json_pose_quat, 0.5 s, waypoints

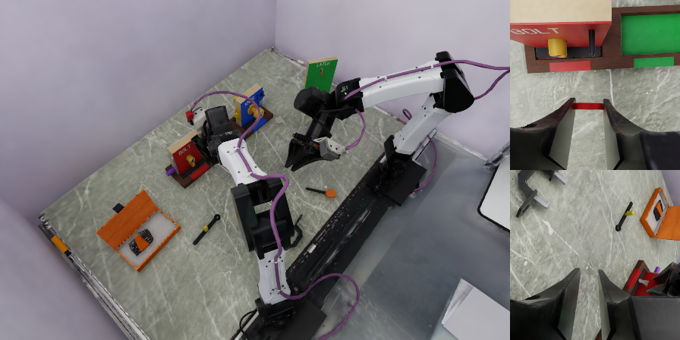R 207 -8 166, -17 82 -54, 58 53 62, 22. L 437 101 119, 66 -9 -74, -9 -100 3, 32. Camera -47 446 939, 36 -41 -84, -75 -67 0
{"right": {"position": [0.207, -0.008, 0.166], "rotation": [0.218, -0.230, -0.847, -0.427], "gripper": 0.022}, "left": {"position": [0.437, 0.101, 0.119], "rotation": [0.032, 0.933, -0.037, 0.357], "gripper": 0.032}}

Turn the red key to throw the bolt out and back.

{"left": {"position": [0.468, 0.098, 0.129], "rotation": [0.009, 0.911, -0.029, 0.410], "gripper": 0.000}}
